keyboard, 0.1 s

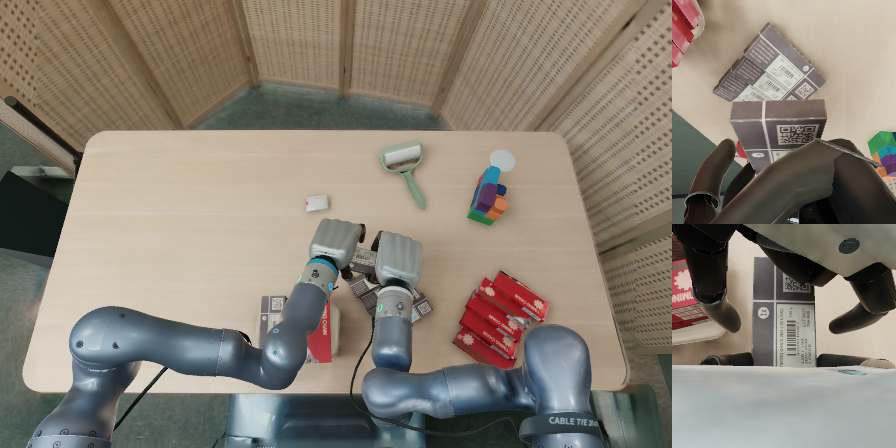R 72 725 193, -52 84 16, 23 -4 97, 46, tips -19 94 119, -37 131 137, -41 83 88, -49 72 69, -62 80 53. L 38 727 204, 53 84 -14, 24 0 97, 72, tips 17 78 130, 31 137 140, 31 77 82, 45 70 68, 61 81 61. Camera 897, 0 93 36, 100 0 0

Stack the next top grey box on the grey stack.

R> x19 L> w1 x38 thumb -1 3 -3 index 0 -3 0
